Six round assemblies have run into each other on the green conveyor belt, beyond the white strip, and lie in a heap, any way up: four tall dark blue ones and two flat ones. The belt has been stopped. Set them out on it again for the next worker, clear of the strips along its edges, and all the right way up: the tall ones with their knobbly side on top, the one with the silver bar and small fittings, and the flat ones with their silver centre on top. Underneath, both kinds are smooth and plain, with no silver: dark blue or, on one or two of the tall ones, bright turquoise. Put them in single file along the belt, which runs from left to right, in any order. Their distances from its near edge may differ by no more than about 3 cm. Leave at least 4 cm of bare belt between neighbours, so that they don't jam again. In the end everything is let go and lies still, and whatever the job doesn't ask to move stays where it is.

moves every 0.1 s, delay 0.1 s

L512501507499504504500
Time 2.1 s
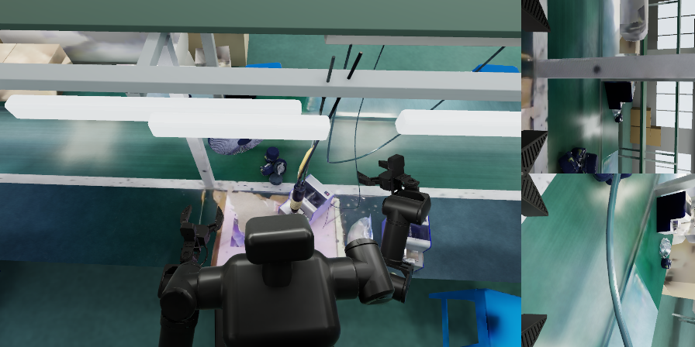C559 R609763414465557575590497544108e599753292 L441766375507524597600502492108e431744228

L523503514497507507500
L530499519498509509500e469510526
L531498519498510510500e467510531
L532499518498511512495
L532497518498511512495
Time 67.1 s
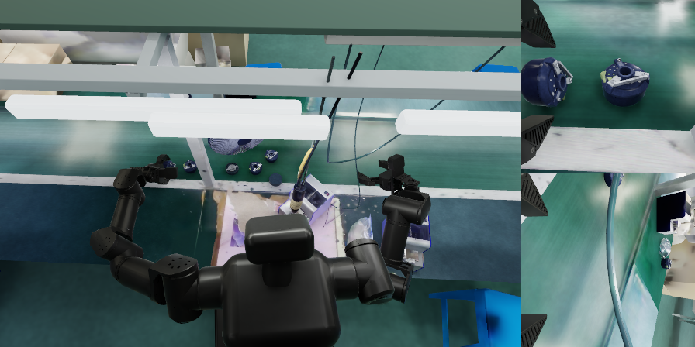C559 R609763414465557575590497544108e599753292 L386792434505575566495566425081e390722312

L499510508
L499508507
L499506505
L499504503500500501469
L499502501500500501469
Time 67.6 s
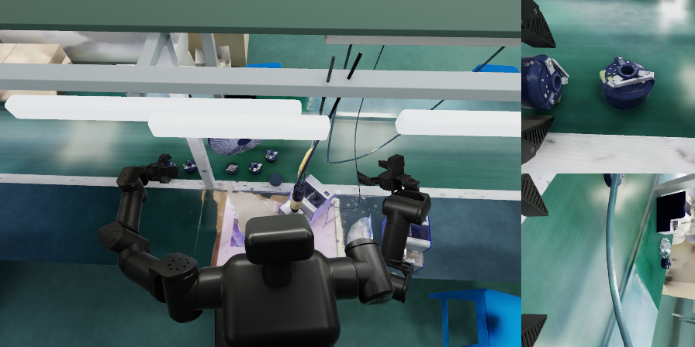C559 R609763414465557575590497544108e599753292 L386796438505575566496566425079e394723317

L499500500500500500475
L500501499500500500488
L500501500500500500488
L500500500500500500488
L499494500
L500487500
L498478500
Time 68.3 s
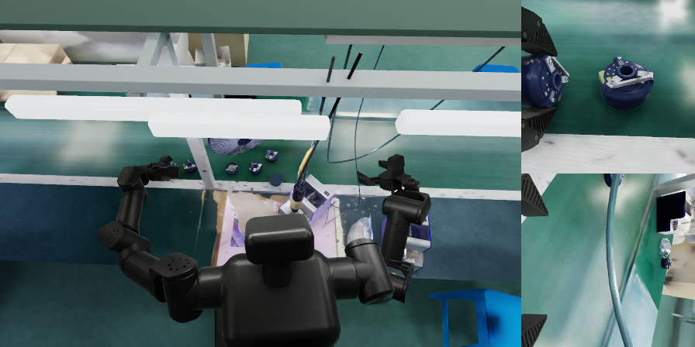C559 R609763414465557575590497544108e599753292 L386795438505575566495566425063e394723317

L498473500
L499482500
L500493501
hold
hold
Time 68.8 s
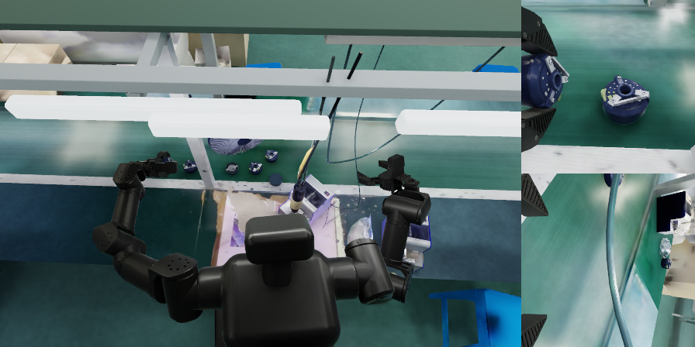C559 R609763414465557575590497544108e599753292 L386787438505575566495566425063e391721315

hold
L499498500502495494490
L499495500504490489490
L498499499505489487490
L499501500505489487490
L498504500504489487490
L498504501505489486490
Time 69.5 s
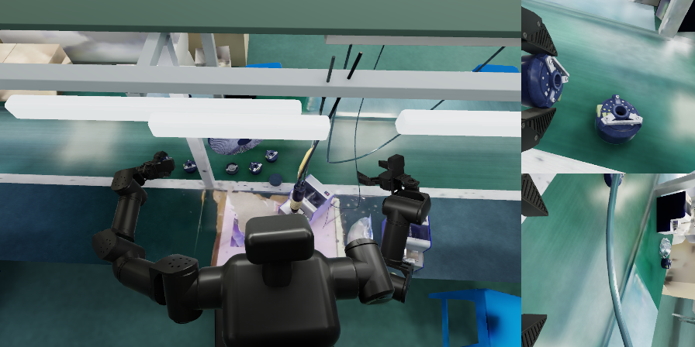C559 R609763414465557575590497544108e599753292 L385786439507569572522570432063e390725311

L498506501505489486490
L500508500504489486490
L499508501504489485490
L499508501504489485490
L497509500504489486490
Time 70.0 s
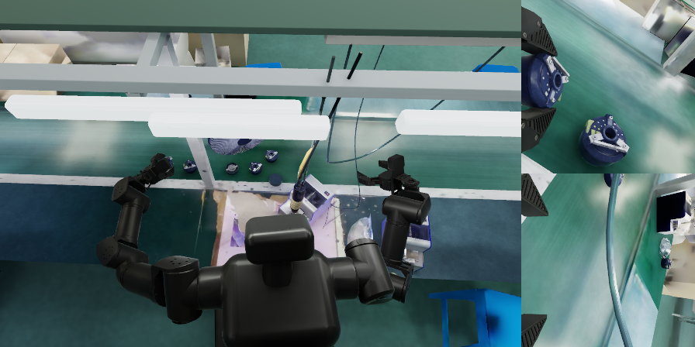C559 R609763414465557575590497544108e599753292 L385788440509560580553565445063e392730308

L497508501504489486490
L496509501503489485490
L496509501504489485490
L496508500504489486490
L497509499504489486490
